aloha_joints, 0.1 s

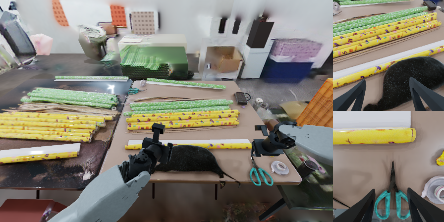R joints -68 -70 90 102 -127 -43 -47, 566 -366 84, 25 0 -97, -1 -100 0, 49. L joints 14 40 -37 -127 64 41 -44, 542 84 191, 82 -27 -50, -32 -95 0, 66. Torso joints -345. Base. Camera 155 61 694, 76 1 -65, 1 -100 -1
[0.247, 0.698, -0.649, -2.208, 1.112, 0.719, -0.774, 0.73, -1.195, -1.215, 1.570, 1.780, -2.208, -0.746, -0.825, 0.54, -0.345, 0.000, 0.000, 0.000]

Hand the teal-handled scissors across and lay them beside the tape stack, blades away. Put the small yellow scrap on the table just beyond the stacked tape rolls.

[0.247, 0.698, -0.647, -2.208, 1.109, 0.719, -0.775, 0.75, -1.184, -1.304, 1.568, 1.900, -2.129, -0.653, -0.803, 0.63, -0.345, 0.000, 0.000, 0.000]
